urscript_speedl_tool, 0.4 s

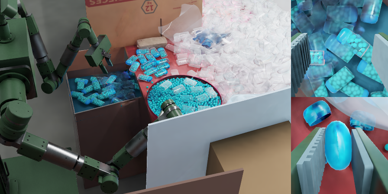R 161 1378 1291, 29 90 32, 84 -8 -53, 19. L -190 1443 1819, 33 94 2, -41 16 -90, 49. Camera 1461, 0 67 74, 100 0 0

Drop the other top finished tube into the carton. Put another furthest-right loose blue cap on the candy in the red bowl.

speedl(in_tool([0.007, -0.007, -0.028, -0.06, -0.06, -0.04]), a=5) # right
rq_move(239) # right
speedl(in_tool([0.000, 0.000, 0.000, 0.00, 0.00, 0.00]), a=5) # left
rq_move(111) # left
